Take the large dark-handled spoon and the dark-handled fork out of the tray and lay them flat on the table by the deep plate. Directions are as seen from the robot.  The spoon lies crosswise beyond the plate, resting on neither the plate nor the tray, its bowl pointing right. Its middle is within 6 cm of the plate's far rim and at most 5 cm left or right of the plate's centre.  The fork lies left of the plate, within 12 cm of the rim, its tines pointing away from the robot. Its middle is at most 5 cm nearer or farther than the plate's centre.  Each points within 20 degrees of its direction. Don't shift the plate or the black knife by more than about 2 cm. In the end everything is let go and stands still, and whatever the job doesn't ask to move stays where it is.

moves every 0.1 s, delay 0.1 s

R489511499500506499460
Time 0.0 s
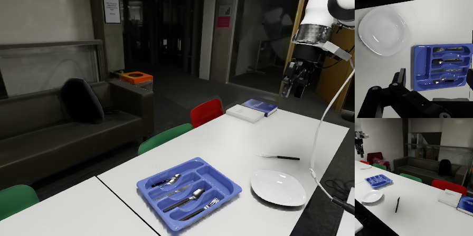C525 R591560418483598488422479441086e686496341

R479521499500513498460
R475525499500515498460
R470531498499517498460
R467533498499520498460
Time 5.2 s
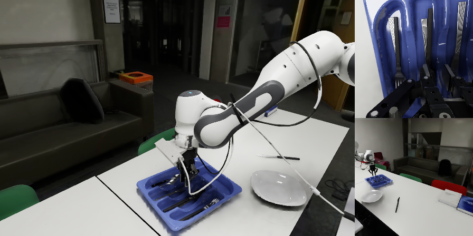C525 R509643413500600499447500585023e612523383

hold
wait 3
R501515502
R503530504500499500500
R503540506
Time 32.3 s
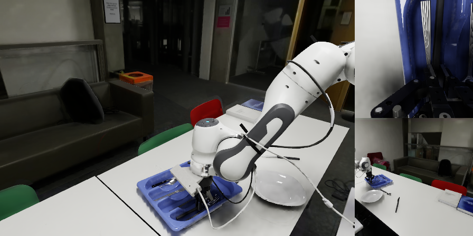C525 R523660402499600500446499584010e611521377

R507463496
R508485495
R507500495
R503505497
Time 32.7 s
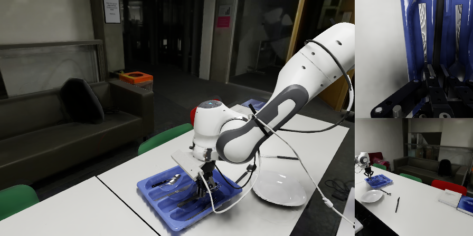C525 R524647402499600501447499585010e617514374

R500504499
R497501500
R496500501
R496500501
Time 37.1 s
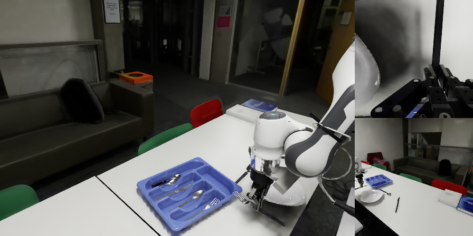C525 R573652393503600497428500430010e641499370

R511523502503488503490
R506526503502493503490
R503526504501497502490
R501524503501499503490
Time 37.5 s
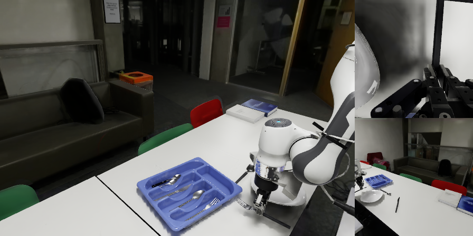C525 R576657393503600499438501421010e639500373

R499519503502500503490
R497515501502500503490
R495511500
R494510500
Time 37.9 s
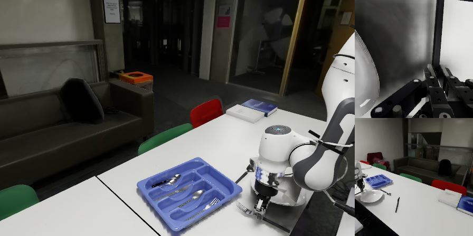C525 R577663394502600499440500420010e635503377

R494509500
R495510501501501502490
R495508500
R496505500501502502490
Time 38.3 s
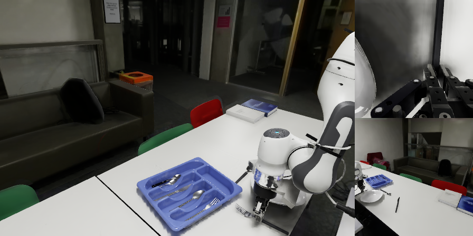C525 R577666394502600498440500420010e632505378

R496502500502502503490
R496500500502501503490
R497499499502501503490
R497499499502501503490
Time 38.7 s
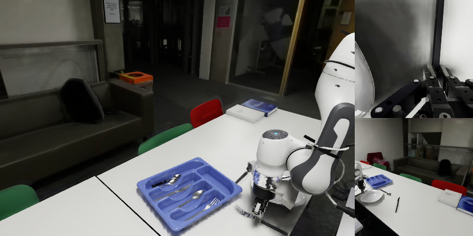C525 R576667394502600499440500420010e631506379

hold
hold
R502500498
R503500499
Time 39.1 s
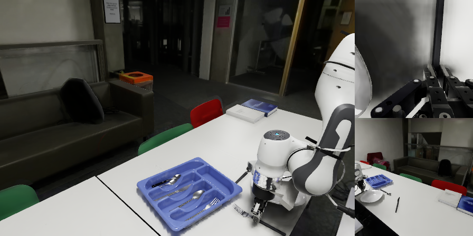C525 R575667394500600500439500421010e631506379

R502500499
hold
hold
hold
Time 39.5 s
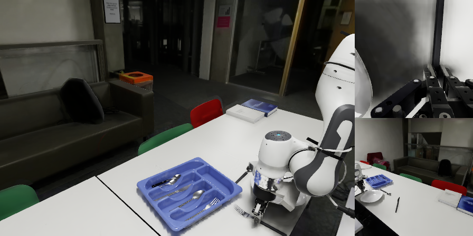C525 R576667394500600500439500421010e631506378

hold
R500499501500500500514
R500499501500500500514
R500499501500500500514
R500499501500500500506
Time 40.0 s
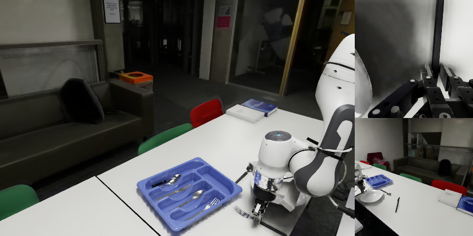C525 R576667394500600500439500421021e631506378

hold
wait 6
R500484500
R501470500
R502451499
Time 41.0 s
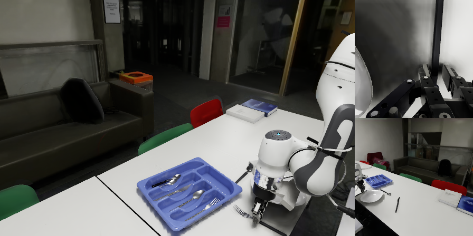C525 R575666394499600500438500421024e632505377

R505438498
R507429498
R509426497
R510446496500498498500
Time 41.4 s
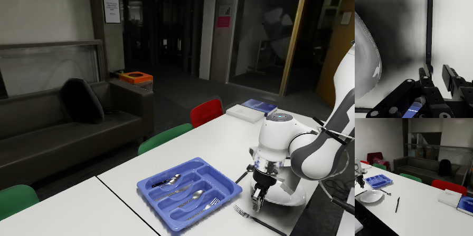C525 R573650395499600500437499422024e643498370

R510468495
R510488494
R507499494498498498500
R505503494498498498500
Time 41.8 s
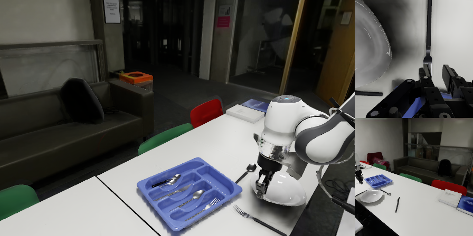C525 R575639395499600502437501422024e653494360

R503503494498498499500
R501502495
R500501497
hold
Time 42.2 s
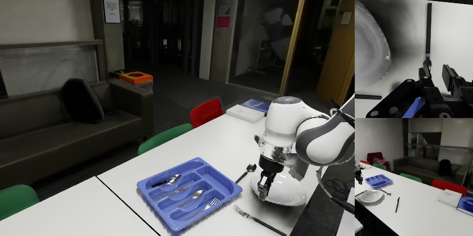C525 R576639394500600500438500421024e653494359

hold
hold
hold
hold
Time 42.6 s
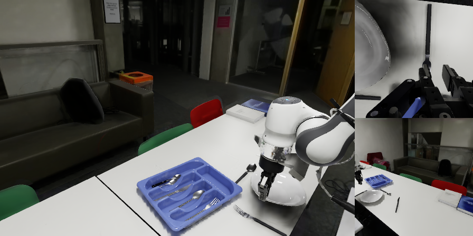C525 R576639394500600500439500421024e653494359

hold
hold
hold
hold
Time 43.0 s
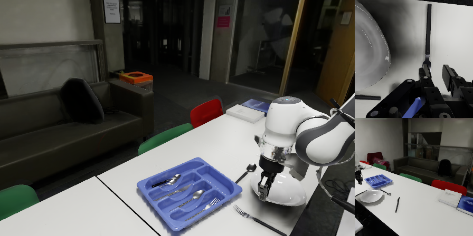C525 R576639394500600500439500421024e653494359

hold
hold
hold
hold
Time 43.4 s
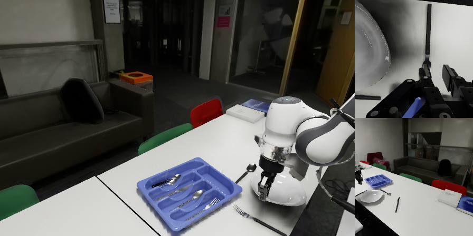C525 R576639394500600500439500421024e653494359

hold
hold
hold
hold
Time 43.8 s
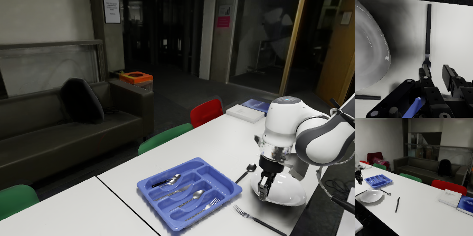C525 R576639394500600500439500421024e653494359

done
